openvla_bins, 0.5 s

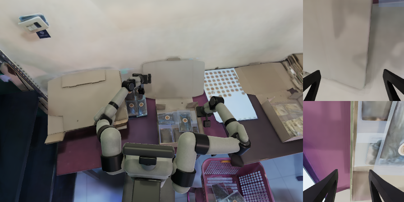R 345 97 1284, -3 37 93, -100 5 -5, 43. L -51 -184 1364, 29 -37 88, -95 -6 29, 89. Camera 1263, 1 -52 -86

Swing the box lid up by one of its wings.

128 136 137 128 128 128 125 131 122 140 128 128 128 254
